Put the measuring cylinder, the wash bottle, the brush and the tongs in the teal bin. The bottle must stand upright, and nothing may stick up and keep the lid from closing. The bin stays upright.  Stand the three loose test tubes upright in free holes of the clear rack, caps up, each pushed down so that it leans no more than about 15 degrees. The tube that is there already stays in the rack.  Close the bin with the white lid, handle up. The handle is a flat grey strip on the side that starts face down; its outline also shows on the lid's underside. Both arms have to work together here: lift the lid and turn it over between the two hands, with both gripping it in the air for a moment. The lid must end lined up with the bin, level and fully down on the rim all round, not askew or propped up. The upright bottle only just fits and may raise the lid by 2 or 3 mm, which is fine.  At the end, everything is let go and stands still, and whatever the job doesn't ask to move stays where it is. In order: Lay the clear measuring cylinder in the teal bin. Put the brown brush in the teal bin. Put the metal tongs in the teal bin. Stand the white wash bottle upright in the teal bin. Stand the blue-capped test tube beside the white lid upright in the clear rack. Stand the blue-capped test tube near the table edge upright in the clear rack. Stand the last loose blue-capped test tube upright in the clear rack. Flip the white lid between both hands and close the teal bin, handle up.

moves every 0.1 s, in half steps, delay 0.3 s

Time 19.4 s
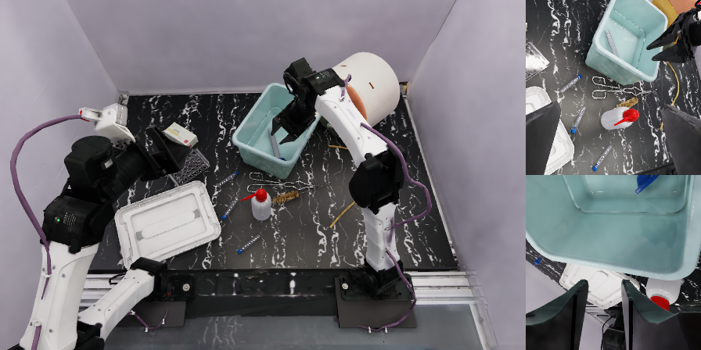C560 R509689390471594520569535437031 L448645352531533589587452488090

R488508421478538525500
R492522428482534520500
R498534433485530517500
R506544433486530512500
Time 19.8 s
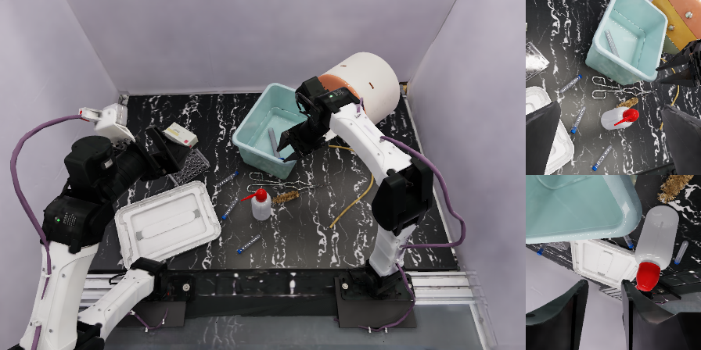C560 R513689375466593514551531420031 L448645352531533589587452488090

R508558451490528507500
R509568470494526499500
R510580486497524495500
R511584505500520486500
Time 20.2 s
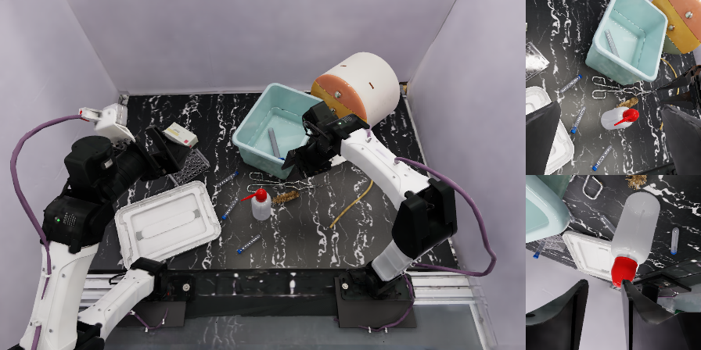C560 R516695363464592514538528412031 L448645352531533589587452488090

R509574513502516482500
R505558521504512481500
R503556519501510480500
R505554511495510482500
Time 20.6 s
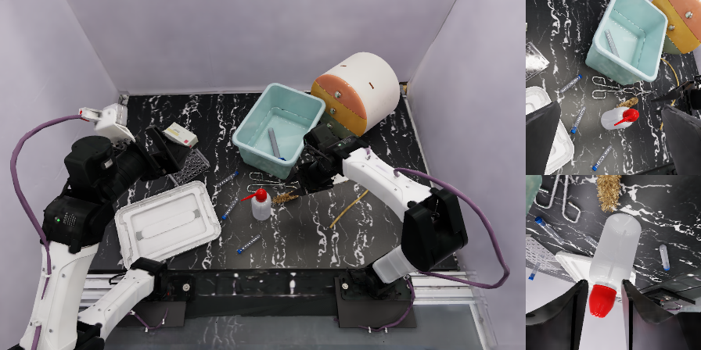C560 R518706359469594516531526409031 L448645352531533589587452488090

R507554507492508481500
R508548504492508481500
R507546503492506481500
R506544501492506481500
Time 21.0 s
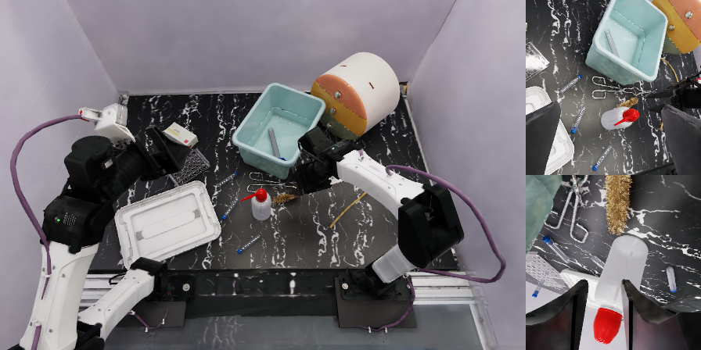C560 R519711362476595522531529409031 L448645352531533589587452488090

R505540504493506483500
R503538505495506482500
R502534506494506485500
R501526504495506489500
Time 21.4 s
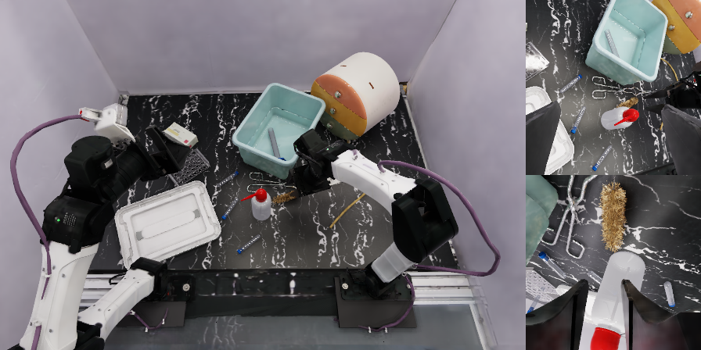C560 R520715363483596522532526409031 L448645352531533589587452488090

R499518506494506492500
R498512504496506493500
R497512502495504496500
R496514501495504496500
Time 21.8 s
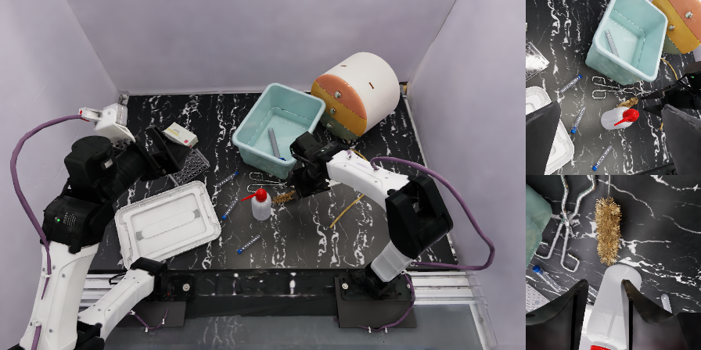C560 R521718363489597522532524409031 L448645352531533589587452488090

R496514501493504497500
R497512499493504497500
R497508499
R502502496
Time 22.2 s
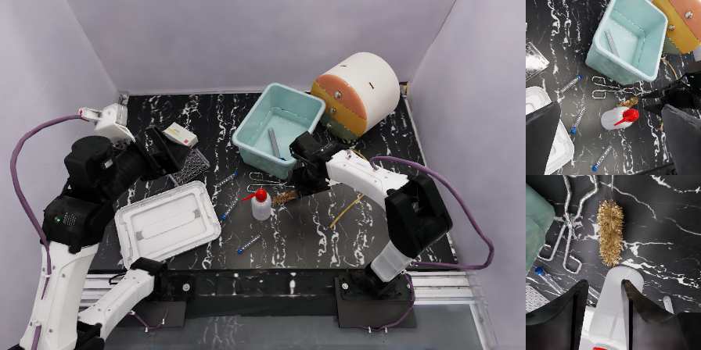C560 R521718364490597522532524408031 L448645352531533589587452488090

R503500493
R503502493
R504500495
R501500497
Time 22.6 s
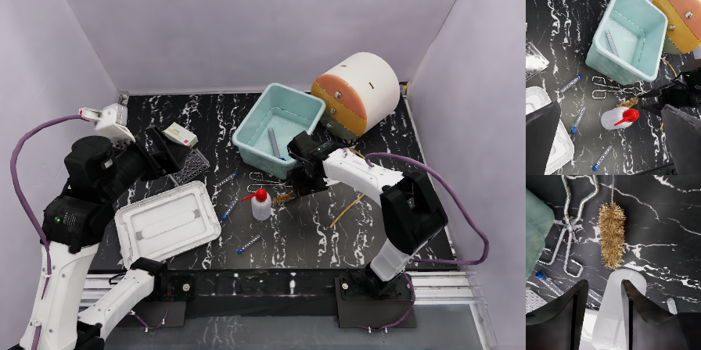C560 R520720365491597521530523407031 L448645352531533589587452488090

hold
hold
hold
R497514502500502500517
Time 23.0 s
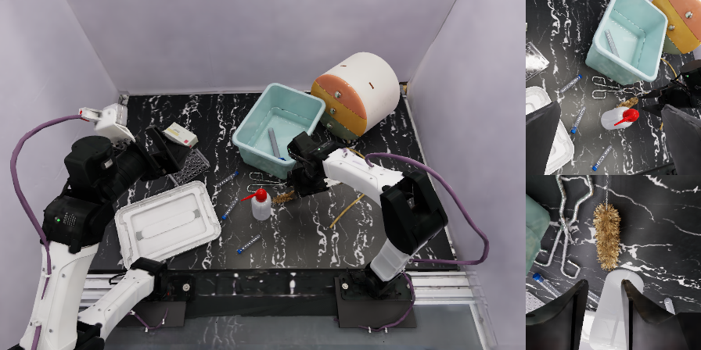C560 R520720364492598520530522407031 L448645352531533589587452488090

R494528502500506500517
R493546507500508500513
R492556510500508500500
R498560511502508499500
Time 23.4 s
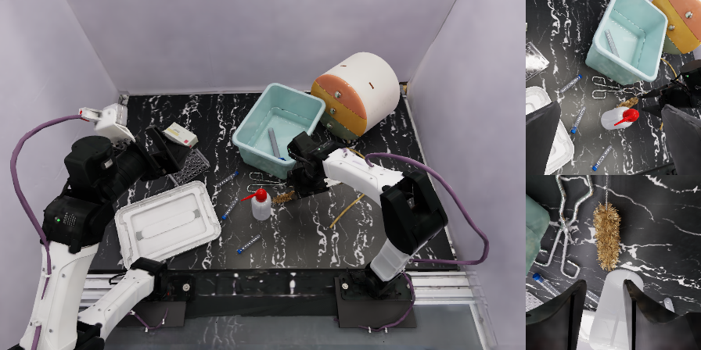C560 R520720364492598520530521407041 L448645352531533589587452488090

R500544510
R500536510
R500532510
R500534507
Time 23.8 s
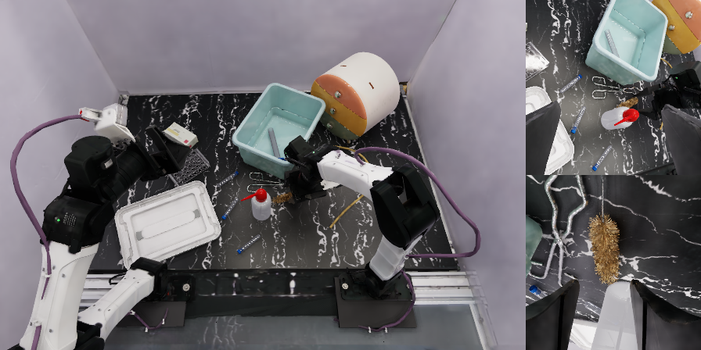C560 R519726365493598519527520406047 L448645352531533589587452488090

R502538503
R502534503
R502532503
R502532503
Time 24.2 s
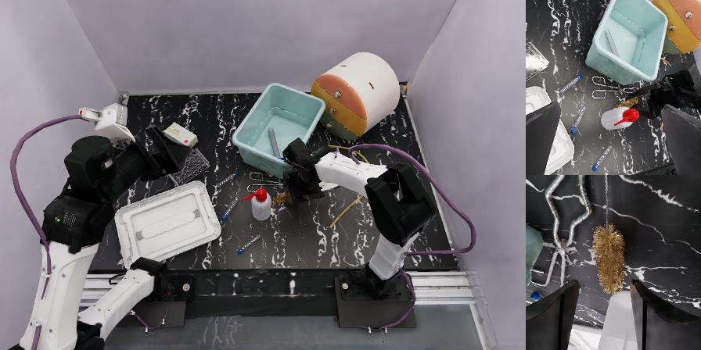C560 R518729366492598520526521406047 L448645352531533589587452488090

R506528501
R507524500
R508518497
R508514497
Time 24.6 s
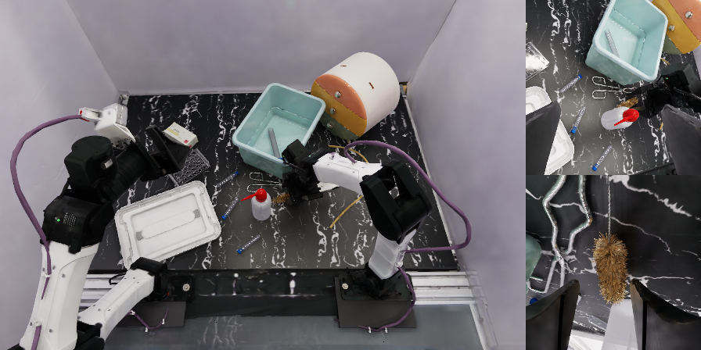C560 R518732367492598520526522406047 L448645352531533589587452488090

R508516497
R509516496
R508514497
R504508499
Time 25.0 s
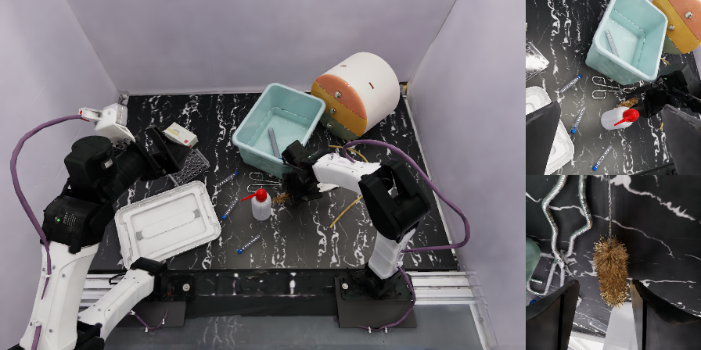C560 R518733368492597521526522406047 L448645352531533589587452488090

R501502502
hold
hold
hold
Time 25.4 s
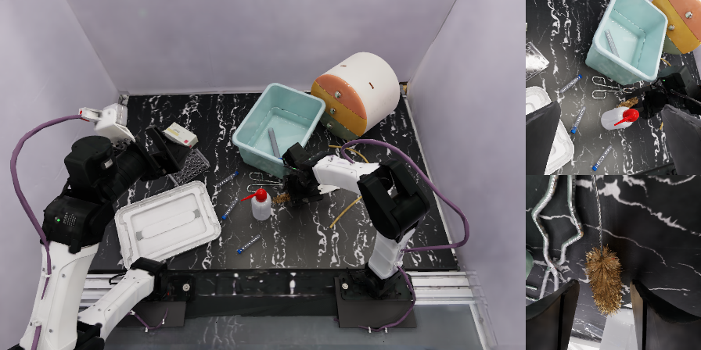C560 R518735367493598521526522406047 L448645352531533589587452488090

hold
R502500499497500499460
R502500499497500499460
R502500499497500499464
R502500499497500499485
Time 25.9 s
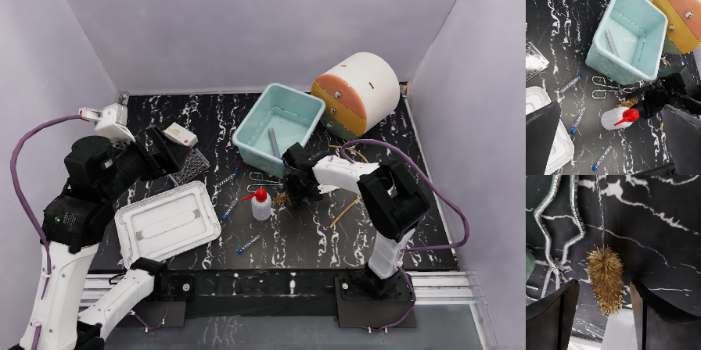C560 R518735367493598521526522406042 L448645352531533589587452488090

R502500499497500499485
R502500499499500498485
hold
hold
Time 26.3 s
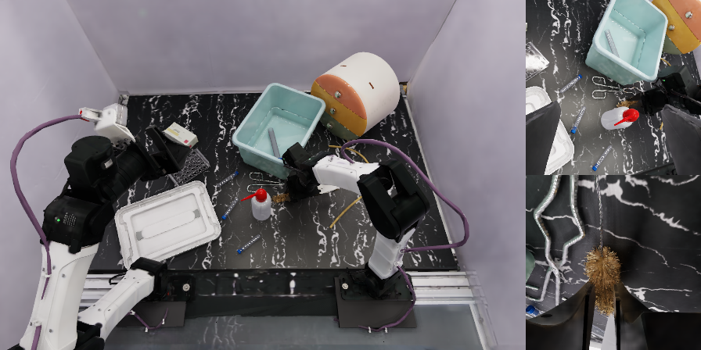C560 R518735367493598521526522406016 L448645352531533589587452488090

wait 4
R511488495
R524478489
R545456474
R562434460
R561396458505494504490
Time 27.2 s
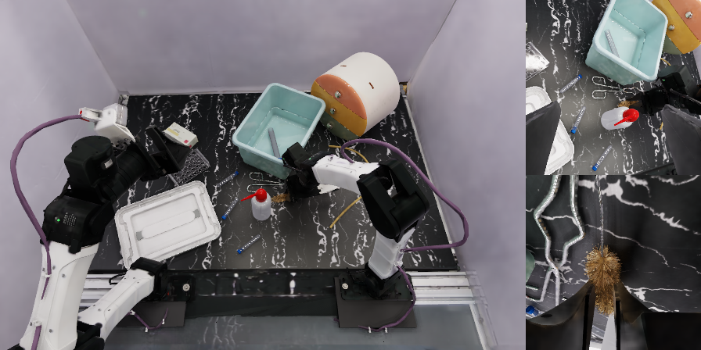C560 R518735367493598520526522406016 L448645352531533589587452488090

R549374462506490505490
R527360469506486505490
R511350478505484504490
R493344500502480503490
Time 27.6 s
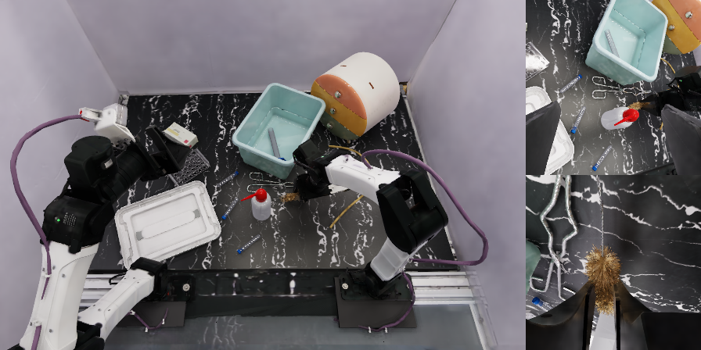C560 R526725364494598521524522406016 L448645352531533589587452488090

R486348512500478500490
R475366534494474495490
R467394551488472489490
R463438556485470488490
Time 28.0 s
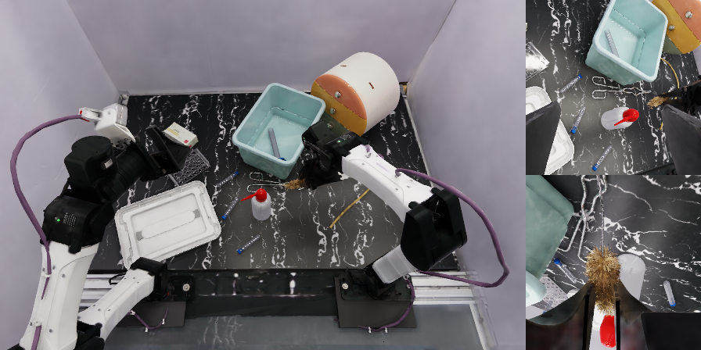C560 R527702365491596527528528408016 L448645352531533589587452488090

R468468553486472490490
R473480545490472492490
R482482527492478496490
R480488538502474499490
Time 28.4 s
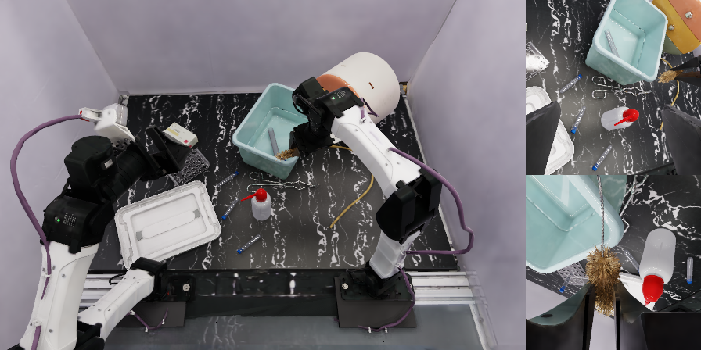C560 R519684378491596526538528412016 L448645352531533589587452488090

R480498545506472501490
R474500566511470505490
R478500556512474507490
R496494558518470505490
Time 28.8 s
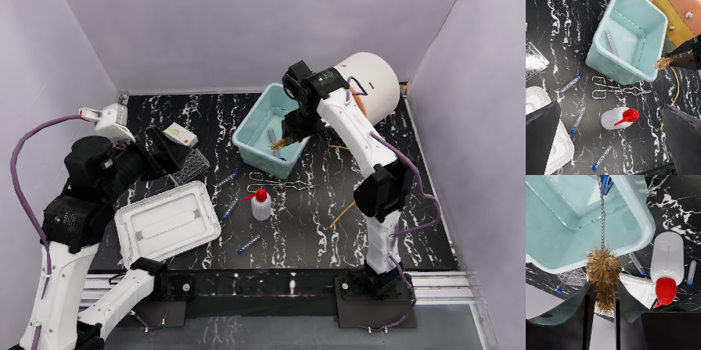C560 R515683386492597523547524415016 L448645352531533589587452488090

R511482563527464504490
R510470561531468506490
R487486574533466509490
R462504576531464513490
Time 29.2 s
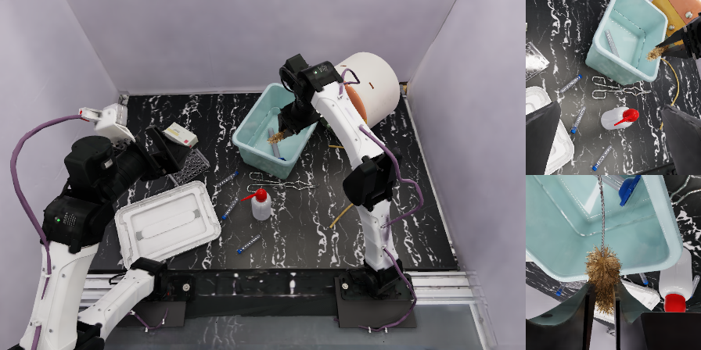C560 R514686394490596525556526421016 L448645352531533589587452488090

R446514578529464514490
R435532571525466512490
R431536562524468510490
R426538555523470509490
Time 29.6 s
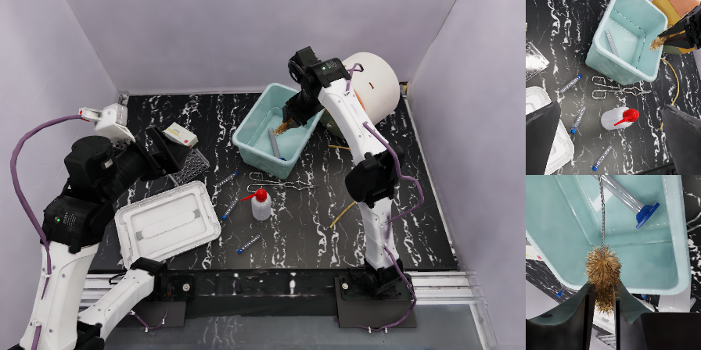C560 R516686402485593533564535431016 L448645352531533589587452488090

R435522539520474508490
R433536526516476502490
R436544517513478498490
R441542516514480495490
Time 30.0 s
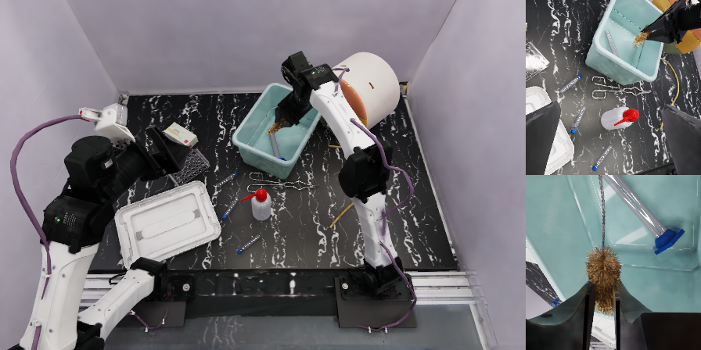C560 R510695410481592535570538440016 L448645352531533589587452488090

R446556513513482491490
R453570510510484486490
R465554509509486489490
R470558509509488489490
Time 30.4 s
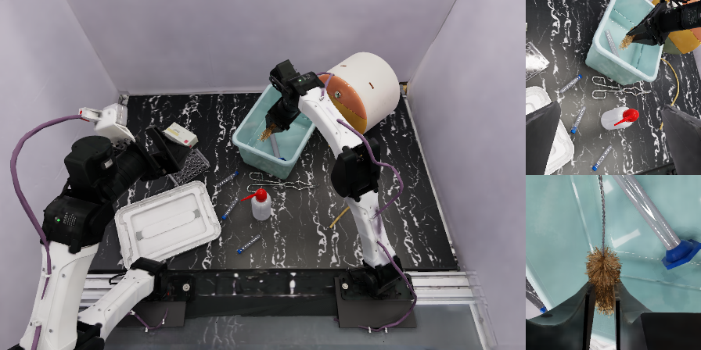C560 R504704411480592535575537445016 L448645352531533589587452488090

R473554506509488489490
R476548507510490490490
R475546510510490493490
R478542510511492498490
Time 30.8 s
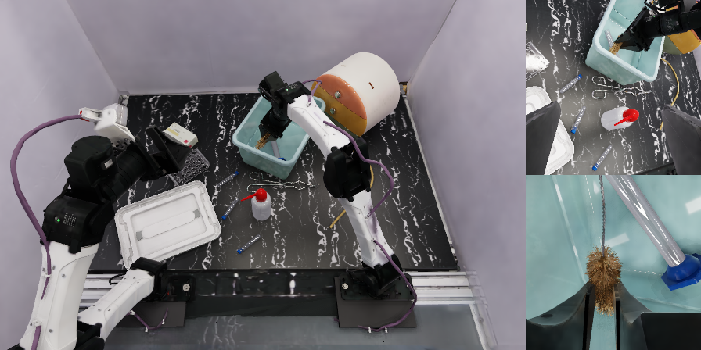C560 R500714410485593533580531448016 L448645352531533589587452488090

R481536511510492500490
R482528512511494502490
R480516513511494502490
R480510513512494504490
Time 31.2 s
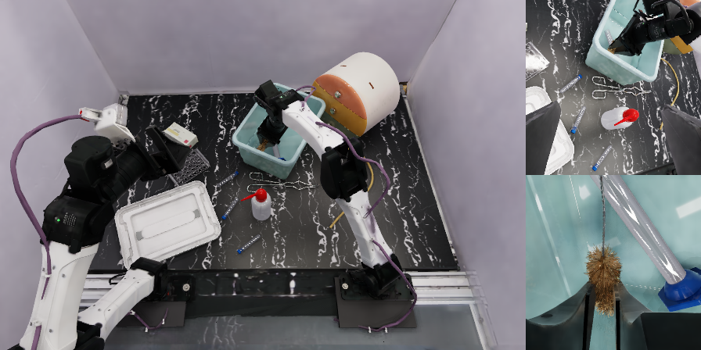C560 R499722410489594532582527449016 L448645352531533589587452488090

R480510513511494502490
R481516508509492503490
R481514508511492502490
R481512508508492502490
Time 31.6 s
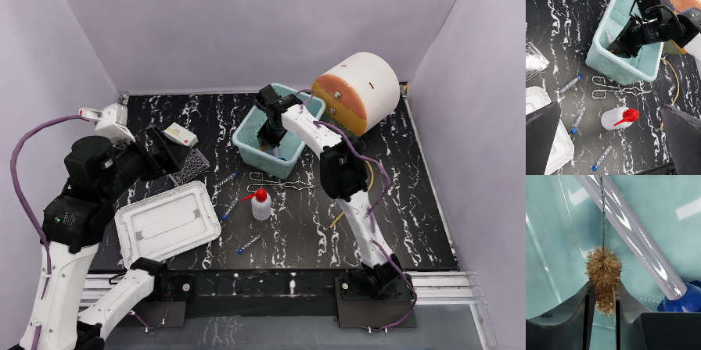C560 R499726410489594533582527450016 L448645352531533589587452488090

R481502508508494502490
R480492509511494502490
R478488510512494504490
R478488510512492504490
